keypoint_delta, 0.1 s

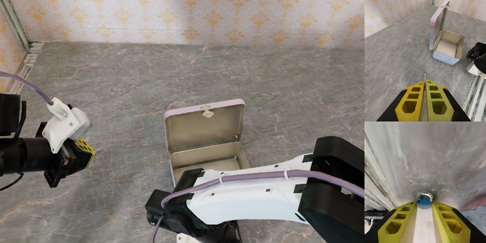R 94 684 215, 40 91 6, -16 0 99, 23. L -187 527 344, 64 62 45, 58 0 -81, 0. Camera 697, -1 78 62, 100 2 0

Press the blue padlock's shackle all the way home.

R499491501495500523503500478 L500500500497500503503500496
